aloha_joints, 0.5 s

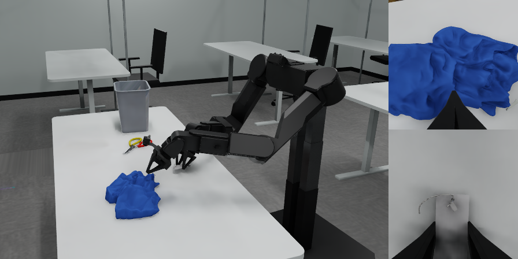R joints -22 18 28 -95 -24 -14 76, 591 -146 21, 47 15 -87, 27 -96 -3, 39. L joints 55 0 -39 49 30 9 -54, 798 12 108, 64 -24 -73, -35 -94 0, 0. Torso joints 100. Base. Camera 1263 1338 788, -42 -84 -34, -89 45 0
[0.962, 0.006, -0.679, 0.864, 0.525, 0.150, -0.934, 0.00, -0.382, 0.311, 0.496, -1.662, -0.417, -0.247, 1.333, 0.39, 0.100, 0.000, 0.000, 0.000]

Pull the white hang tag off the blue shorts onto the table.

[0.953, -0.004, -0.679, 0.912, 0.523, 0.160, -0.957, 0.00, -0.382, 0.335, 0.525, -1.662, -0.436, -0.256, 1.326, 0.24, 0.100, 0.000, 0.000, 0.000]
